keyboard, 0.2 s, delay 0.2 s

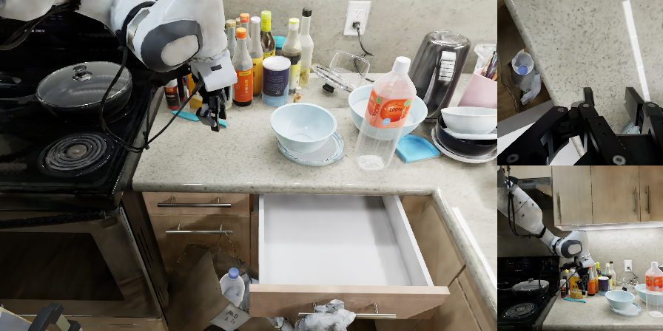R -73 501 695, 4 98 19, 36 -20 91, 37. Camera 655, 0 68 73, 100 0 0

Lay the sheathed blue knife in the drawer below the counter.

> a5 f17 w44 e1 j1
